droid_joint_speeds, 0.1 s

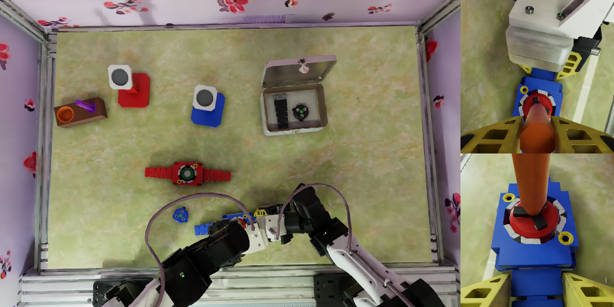R joints 30 96 26 10 -48 -51, 184 -56 18, -8 81 -58, 100 9 -1, 35. L joints -55 84 58 -35 9 16, 179 -3 124, 14 -48 -87, -96 -29 1, 18. Camera 307 20 862, 9 0 -100, -2 -100 0

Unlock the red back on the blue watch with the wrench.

[0.00, 0.00, 0.00, 0.00, 0.00, 0.00, 0.79, -0.07, -0.01, 0.00, -0.01, -0.05, -0.03, 0.97]
